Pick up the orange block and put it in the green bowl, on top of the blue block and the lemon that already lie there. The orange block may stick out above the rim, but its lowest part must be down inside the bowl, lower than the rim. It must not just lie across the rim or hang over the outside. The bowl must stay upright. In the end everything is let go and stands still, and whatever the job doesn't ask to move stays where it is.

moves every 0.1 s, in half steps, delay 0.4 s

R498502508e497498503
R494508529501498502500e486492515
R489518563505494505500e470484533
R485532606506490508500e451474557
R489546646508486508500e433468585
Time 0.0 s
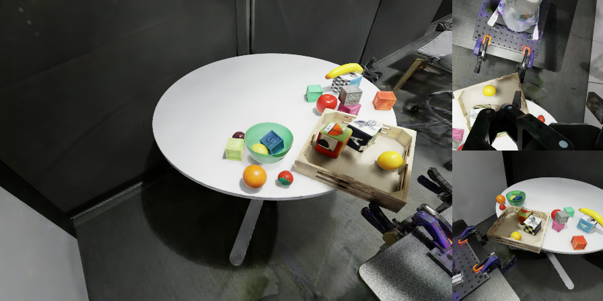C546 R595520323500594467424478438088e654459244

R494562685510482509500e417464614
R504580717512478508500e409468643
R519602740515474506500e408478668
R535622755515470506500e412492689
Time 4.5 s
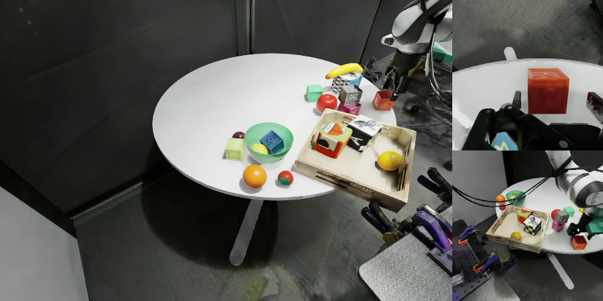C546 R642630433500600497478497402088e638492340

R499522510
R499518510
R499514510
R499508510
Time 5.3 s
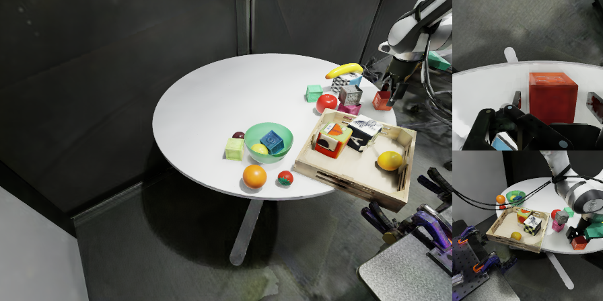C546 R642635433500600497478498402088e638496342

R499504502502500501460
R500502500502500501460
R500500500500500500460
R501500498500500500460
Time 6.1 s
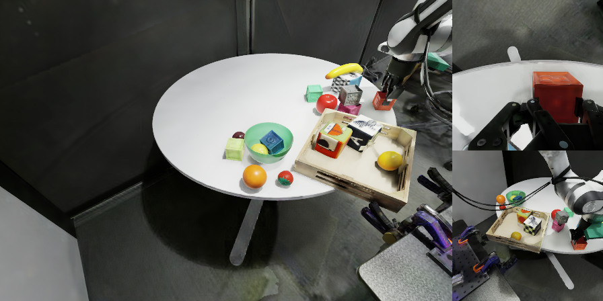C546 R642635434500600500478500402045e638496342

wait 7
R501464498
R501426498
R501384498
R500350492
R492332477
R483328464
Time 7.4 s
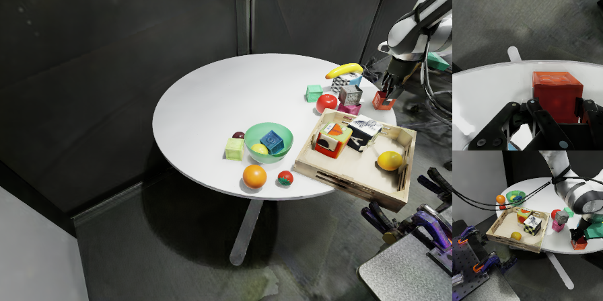C546 R642634435500600500478500402045e638495341

R458346443494500500490
R432366429494500500490
R415408418494502498490
R407440416492504498490
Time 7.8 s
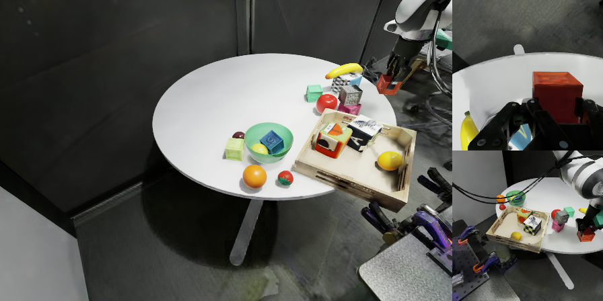C546 R641616439500600503478503402045e637488336

R411462417493506496490
R417478419495506495490
R420482422495508495490
R423484427500508494490
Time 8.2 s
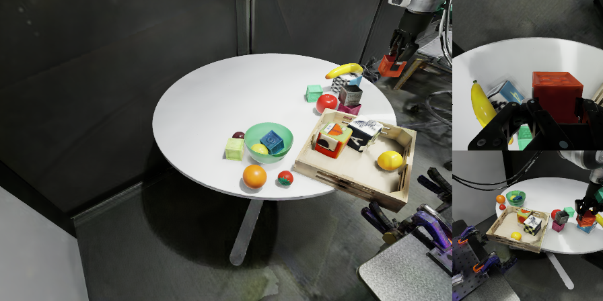C546 R630598434499600503481503402045e634477327

R423482433502508492490
R423482435504506493490
R423482435504506493490
R422484437504508493490
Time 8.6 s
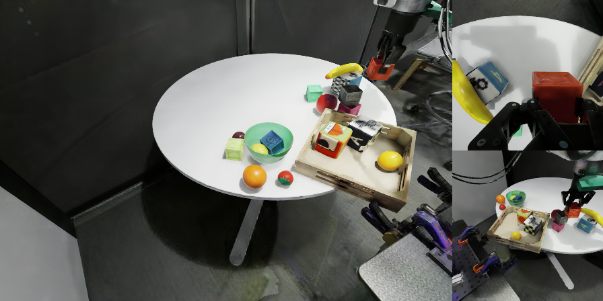C546 R616597426499600501481500402045e630473322

R424484437504508493490
R426484438505508491490
R425484440507508491490
R425482440507508491490
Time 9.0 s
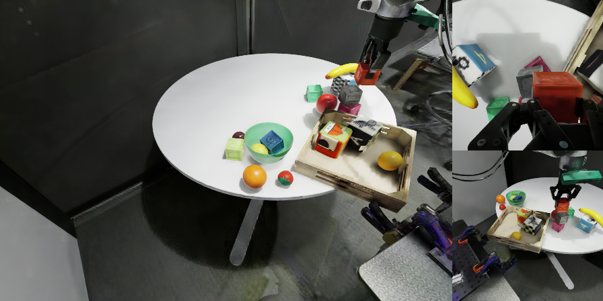C546 R604597420501600502481502402045e626470319

R425482440506506493490
R427482440506506493490
R429484443507508491490
R431484443507508491490
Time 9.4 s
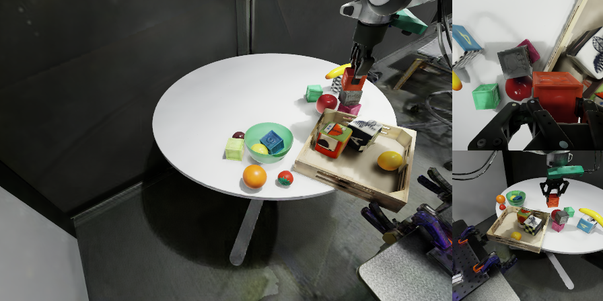C546 R591597413504600504481504402045e622469316

R428486445507508491490
R428486445507508491490
R430486445507508491490
R430490445507508491490
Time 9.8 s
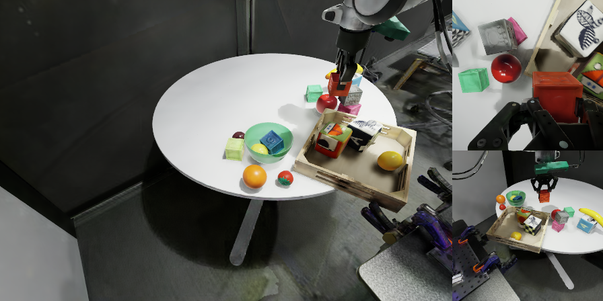C546 R577597407506600506482507402045e618468313

R429494447507508491490
R431496450505508491490
R430502452505508491490
R429508456505508491490
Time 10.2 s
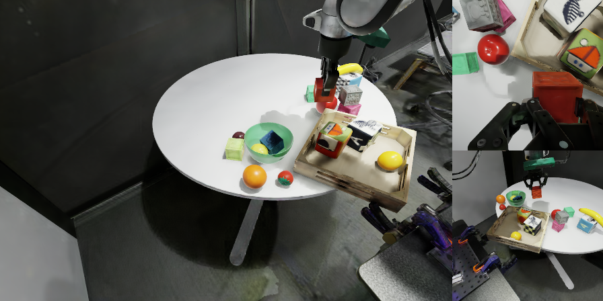C546 R562597399509599509482510402045e614468310

R428510459503508490490
R428514461503508490490
R425516465503508488490
R426518467503508488490
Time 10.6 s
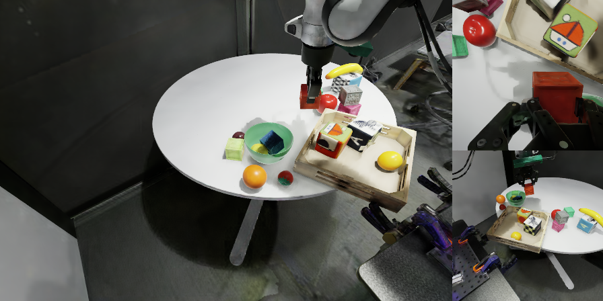C546 R550597391510599512482513403045e609469309

R424520467503508490490
R426520469503508490490
R435520474502508492490
R450514480502508492490
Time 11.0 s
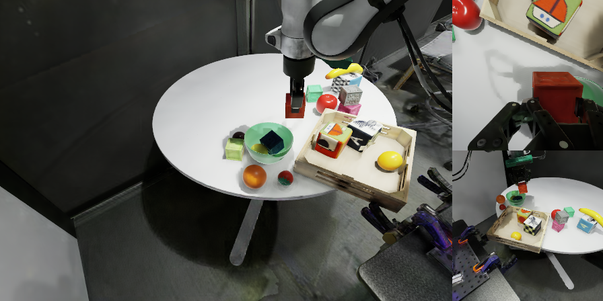C546 R537600385511599513482515403045e604471309

R461510485502508492490
R470506490504508493490
R474504491504508493490
R477502492502508492490
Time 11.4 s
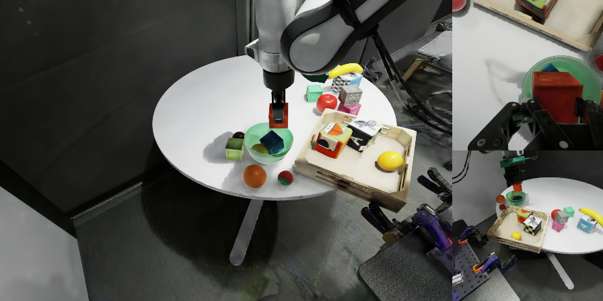C546 R525604379512598513482515403045e598475310

R484502491502508492490
R487500494502508492490
R489500495502508492490
R489500493502508492490
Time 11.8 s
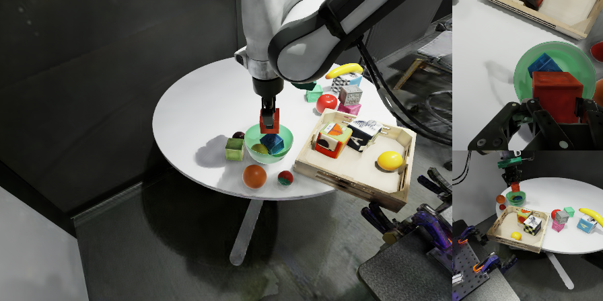C546 R520605377512598513482515403045e595477310

R488500492502508492490
R493498494502508492490
R499496498502506492490
R504496499504506493490
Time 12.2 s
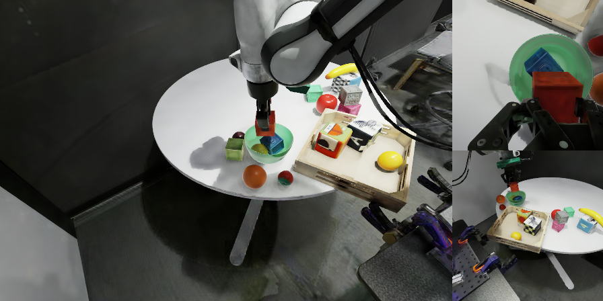C546 R518606376512598513482515403045e594479310

R506494500504506493490
R506494500504508493490
R506494500502508492490
R506494500502506494490
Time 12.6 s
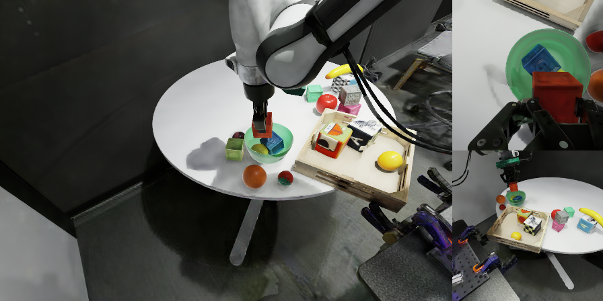C546 R516607375512598513482515403045e593480310

R504496501
R503498503
R503500503
hold
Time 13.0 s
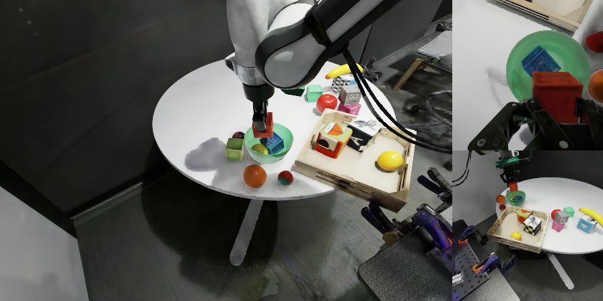C546 R516606375515598513480516403045e592480310

hold
hold
hold
hold
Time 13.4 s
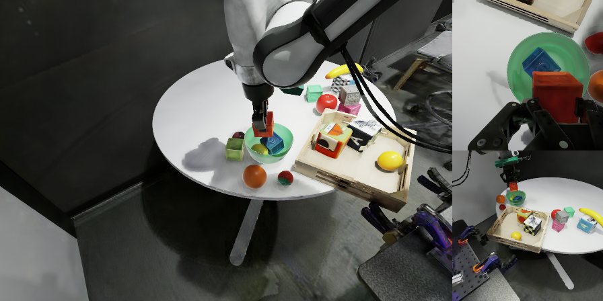C546 R516606375516598514479517404045e592480310

R502518501504500501490
R506536502506498502490
R506556500509498505490
R505570497511498507490
R505564495506498508490
R504552495504500507490
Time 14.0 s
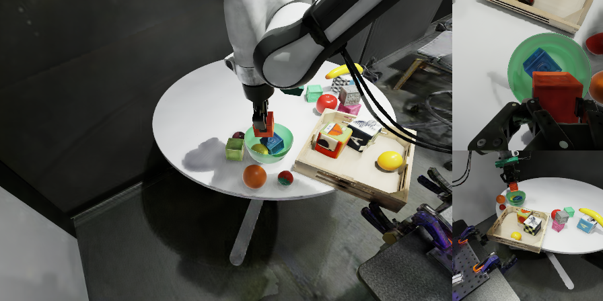C546 R517607376517598515480518404045e591480310

R501528496502500507490
R499512498
R499502496
R499500496
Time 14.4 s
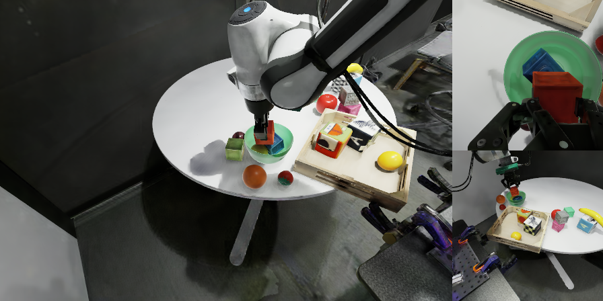C546 R518615376516597518480521404045e589483311

R499500496501500504529
R499500496501500504529
R502500494501500504529
R504500495501500502521
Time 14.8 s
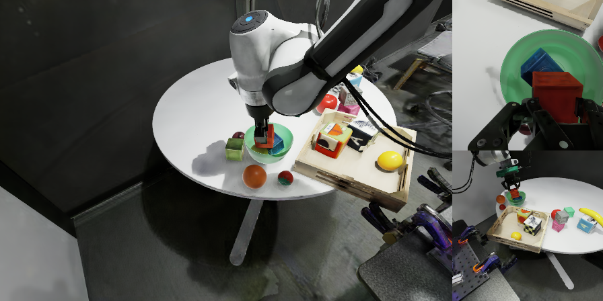C546 R518618376515597518480521404045e588484312

R505498495500500500511
R505494497
R505492497
R502492499
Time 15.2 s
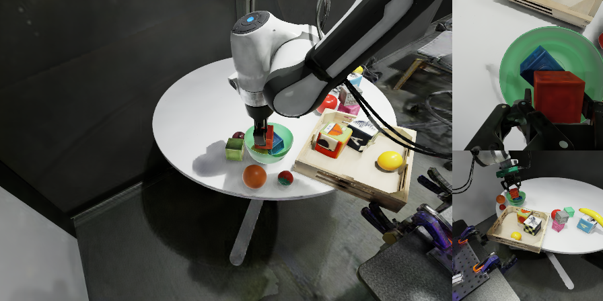C546 R517619376513597519479521405073e588484312

R502494499
R502496499
hold
hold
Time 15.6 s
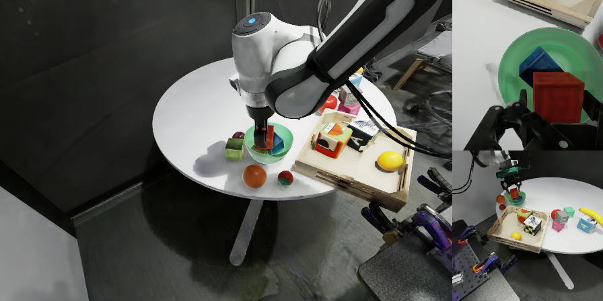C546 R517619376513597519479521405074e589484312

hold
R499480496
R496458491
R490420483500500500514
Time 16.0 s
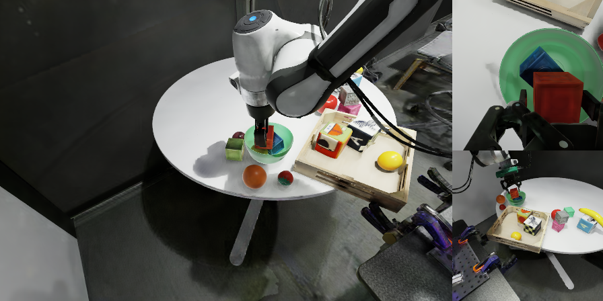C546 R517618375513597519479522405074e589482311

R487388473498500499514
R488386470498500499511
R490398468
R497438474
R501474482494498500500
R502498486492498500500
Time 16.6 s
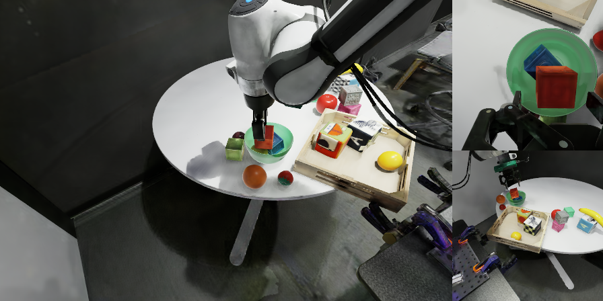C546 R516608375513597521479523405088e591479308

R501508490492498500500
R500508492492498500500
R498506493494496500500
R497504497494496500500
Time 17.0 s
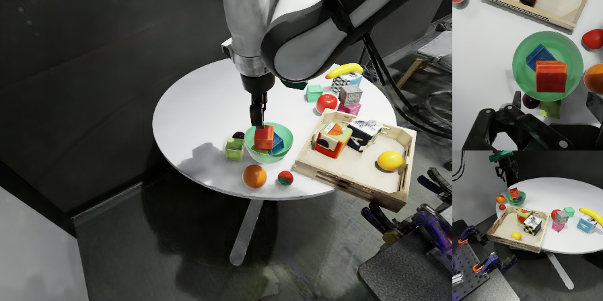C546 R515596372514597522478524405088e595474304

R496502499
R498502501
R497502503
R495502503
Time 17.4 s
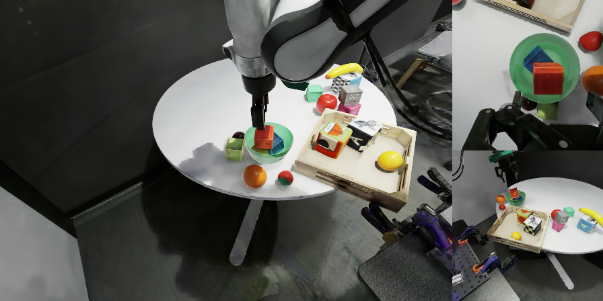C546 R515597371514597520479523405088e595474304

R495502503
R495502503
R495502503
R495502503
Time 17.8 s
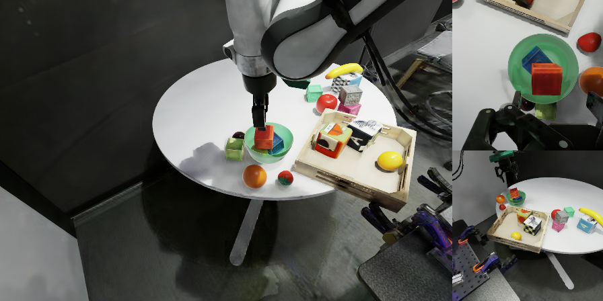C546 R516597371513597519480521404088e595474304

R495502503
R498502501
hold
hold
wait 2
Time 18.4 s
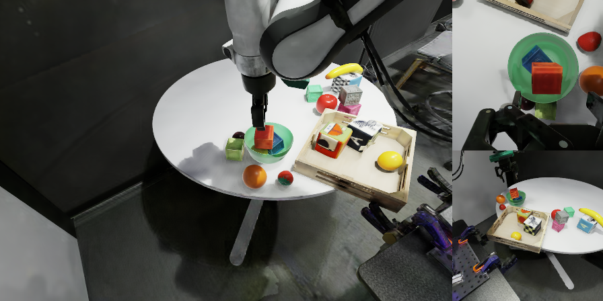C546 R515597371513597518480521404088e595474305

hold
hold
hold
hold
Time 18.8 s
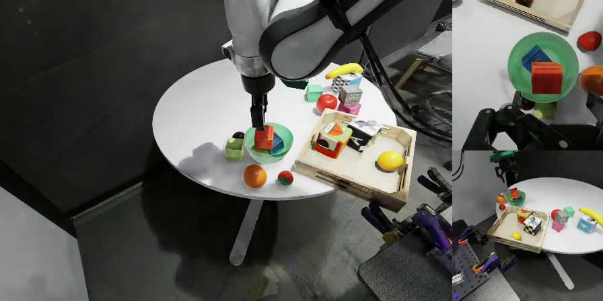C546 R515597371513597518480521404088e595474305

hold
hold
hold
hold
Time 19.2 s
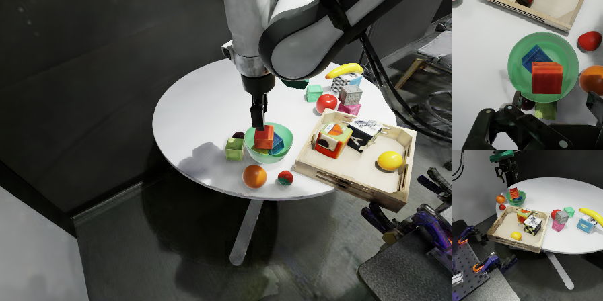C546 R515597371513597518480521404088e595474305

hold
hold
hold
hold
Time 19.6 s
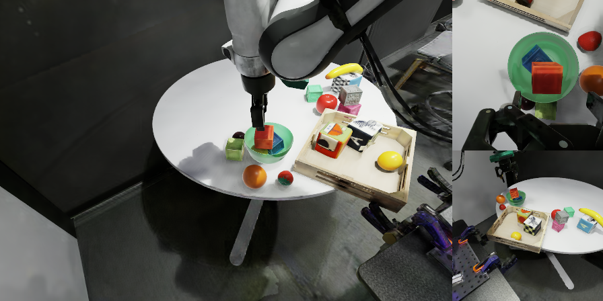C546 R515597371513597518480521404088e595474305

done
